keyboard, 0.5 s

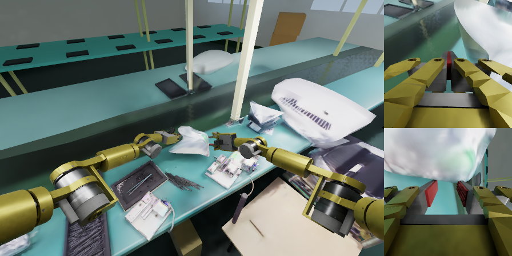R 112 714 713, -51 58 63, -12 -78 62, 38. L -77 702 746, 40 58 71, 87 0 -50, 0. Base. Camera 823, 0 65 76, 100 0 0

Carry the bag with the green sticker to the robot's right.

R> d7 f14 w18 q1 j1 L> d8 f14 w15 q1
